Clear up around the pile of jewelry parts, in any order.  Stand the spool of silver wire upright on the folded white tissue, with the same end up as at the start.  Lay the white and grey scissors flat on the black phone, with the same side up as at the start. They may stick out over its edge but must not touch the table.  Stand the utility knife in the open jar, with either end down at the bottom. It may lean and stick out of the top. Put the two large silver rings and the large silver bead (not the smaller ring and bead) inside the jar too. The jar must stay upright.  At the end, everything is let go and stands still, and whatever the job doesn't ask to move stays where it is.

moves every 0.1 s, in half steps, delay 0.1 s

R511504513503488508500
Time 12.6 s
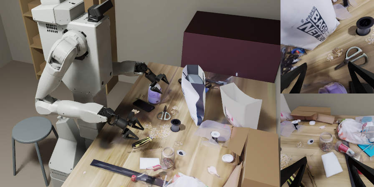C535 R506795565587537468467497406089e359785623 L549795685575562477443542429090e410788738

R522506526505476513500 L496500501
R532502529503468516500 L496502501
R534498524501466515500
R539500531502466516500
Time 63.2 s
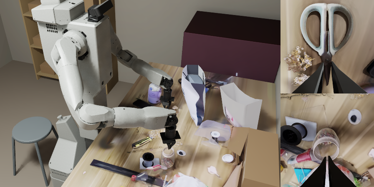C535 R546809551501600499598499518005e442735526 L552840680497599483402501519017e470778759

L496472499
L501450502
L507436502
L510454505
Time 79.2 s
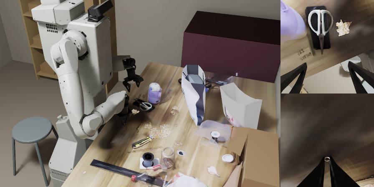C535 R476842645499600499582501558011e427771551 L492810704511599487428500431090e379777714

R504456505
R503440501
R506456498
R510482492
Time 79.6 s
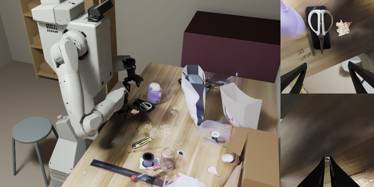C535 R476836647500600501581499558011e428770550 L492810704511599487428500431090e379777714

R506496492
R502498493
R502498495
R502496495
R501498496
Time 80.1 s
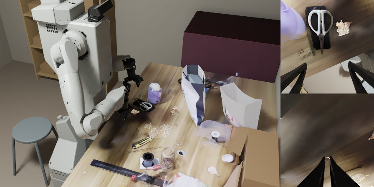C535 R477834647501600501581499558011e428769550 L492810704511599487428500431090e379777714

hold
hold
hold
R516492479500506500500
R530486460500510500500
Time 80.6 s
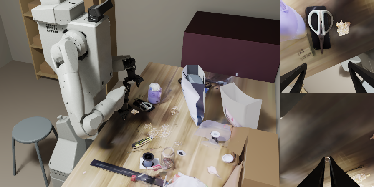C535 R477834646500600501582499558011e428769549 L492810704511599487428500431090e379777714

R541480443497514499500
R542480438497514499500
R542480440500512500500
R543478442500510500500e507466466
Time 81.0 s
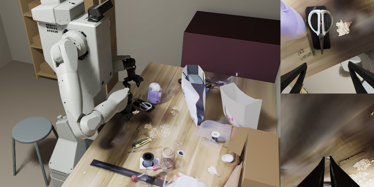C535 R484831636500600500587500550011e427765544 L492810704511599487428500431090e379777714

R542478440499510498500e509464465
R549474440499510496500
R546476439499512498500
R542478440500512500500
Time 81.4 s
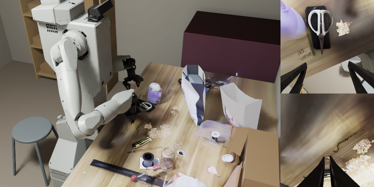C535 R492826625500600500590499543011e428759538 L492810704511599487428500431090e379777714

R540480441500510500500
R542478440499510498500
R542476440497510499500
R543476442498510501500e510466475
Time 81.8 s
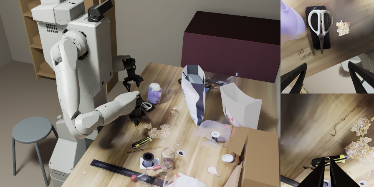C535 R500821614500600500593500536011e427755534 L492810704511599487428500431090e379777714

R545476441500510500500e511466477
R550474438499510496500
R548476438499510496500
R541480443500510500500
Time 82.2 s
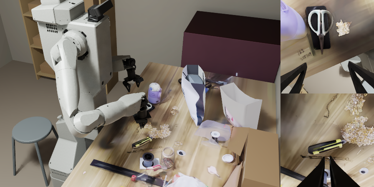C535 R508816603501600500596500530011e429749530 L492810704511599487428500431090e379777714

R541480443500508500500
R542478440500510500500
R546476439499510498500
R544478440499510498500
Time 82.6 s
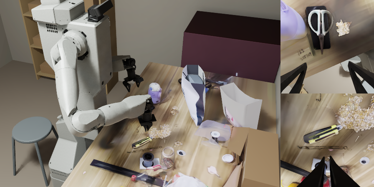C535 R516813592500600500597500523011e429746528 L492810704511599487428500431090e379777714

R542482440500510500500e512474487
R542482440500510500500e515474488
R548478438497512499500
R549480440499512498500
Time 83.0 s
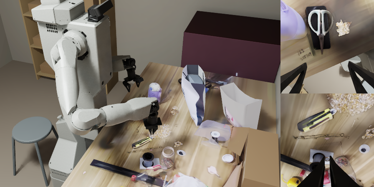C535 R524810580500600500599500516011e431742526 L492810704511599487428500431090e379777714

R545484441500512500500
R545488441500510500500
R546490443500512500500
R546492445499512498500
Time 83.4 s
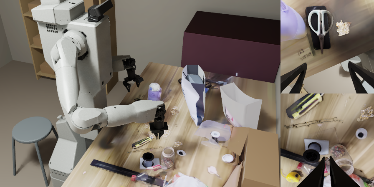C535 R532807567500600499600500507010e433740525 L492810704511599487428500431090e379777714

R530494470499506498500
R527498475500506500500
R529502473502508499500e519488500
R530502470502508499500e520486501
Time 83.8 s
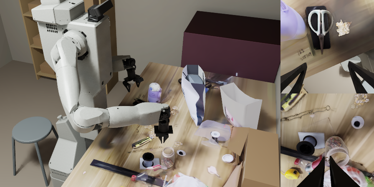C535 R538807560500600499600500501010e436738526 L492810704511599487428500431090e379777714

R522494477
R519496483499504498500
R517502483
R517504488500504500500
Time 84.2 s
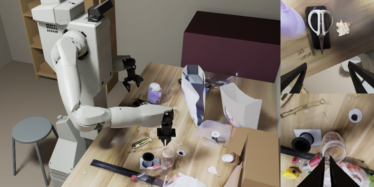C535 R541807555499600499600501497010e438737526 L492810704511599487428500431090e379777714

R516502490
R514500493501504497500
R514500493
R514500491499504498500
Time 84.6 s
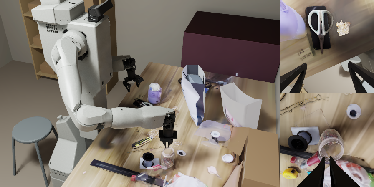C535 R543808552499600499600500494010e439737526 L492810704511599487428500431090e379777714

R514502491
R512500498
R508498504
R506498504
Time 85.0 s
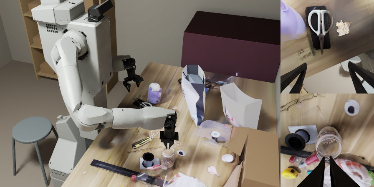C535 R544808550499600499600500492010e440737527 L492810704511599487428500431090e379777714

R504500505
R504500505
R504498505e506492498
R503500503e506492498
R504496499
hold
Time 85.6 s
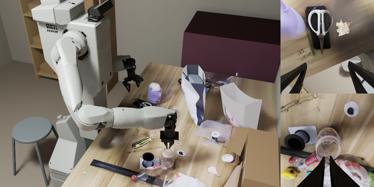C535 R545808551500600499600500492010e441736527 L492810704511599487428500431090e379777714

hold
hold
hold
hold
hold
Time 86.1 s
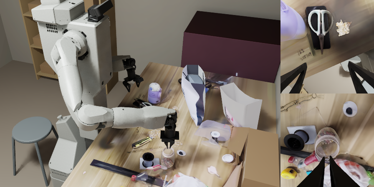C535 R545807550500600499600499492010e441736527 L492810704511599487428500431090e379777714

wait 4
R499524504
R498542507
R498540507
R493540511
R498534505
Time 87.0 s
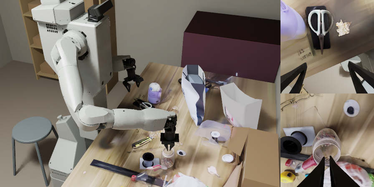C535 R545813551501600499600499492010e441738528 L492810704511599487428500431090e379777714

R501530502
R498524501
R497516503
R497516503
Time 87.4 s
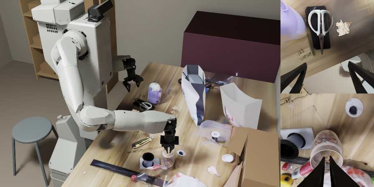C535 R546817551501600499600499492010e442740529 L492810704511599487428500431090e379777714

R501516502
R499520503
R497520503
R497518503
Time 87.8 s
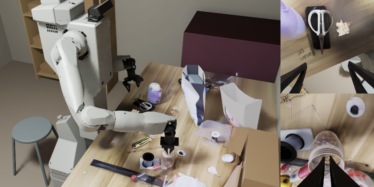C535 R546820551501600499600499492010e442741530 L492810704511599487428500431090e379777714

R498512501
R499506503
R499502503501500502514
R499502503501500502505
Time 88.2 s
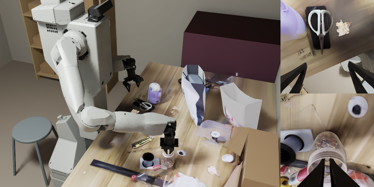C535 R546821551501600499600499492012e442741530 L492810704511599487428500431090e379777714

hold
hold
hold
hold
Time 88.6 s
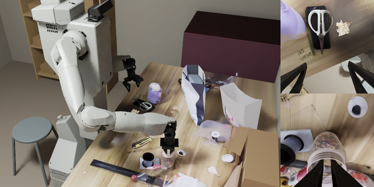C535 R546822551500600499600500492015e442741530 L492810704511599487428500431090e379777714

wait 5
R500470500500500500494
R500442500500500500494
R492424507505506496500
R489416506511514494500
R465442515518522496500
